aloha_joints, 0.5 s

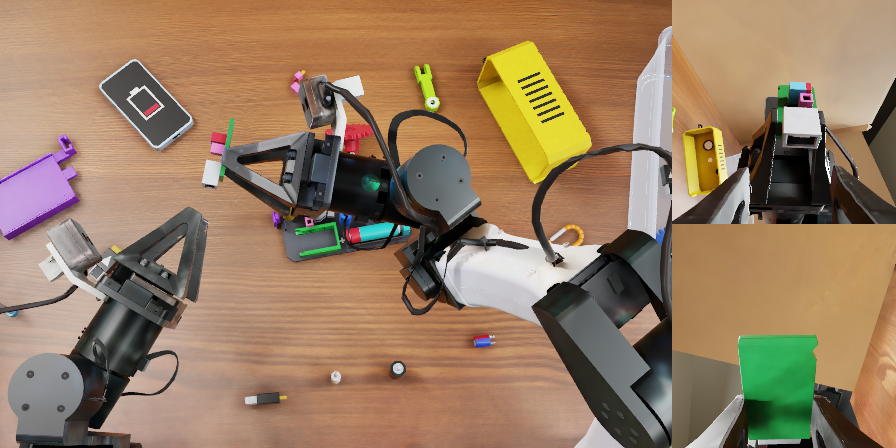R joints 37 105 45 74 -44 89, 292 117 259, 14 97 18, 19 15 -97, 29. L joints -5 14 4 17 26 -84, 236 154 245, 86 -51 10, -15 -8 99, 37. Camera 19 35 906, 31 -2 -95, -1 -100 1
[-0.086, 0.249, 0.069, 0.292, 0.459, -1.470, 0.39, 0.645, 1.839, 0.791, 1.291, -0.772, 1.548, 0.31]

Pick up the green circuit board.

[-0.077, 0.459, 0.034, 0.593, 0.497, -1.481, 0.40, 0.645, 1.839, 0.792, 1.291, -0.772, 1.548, 0.00]
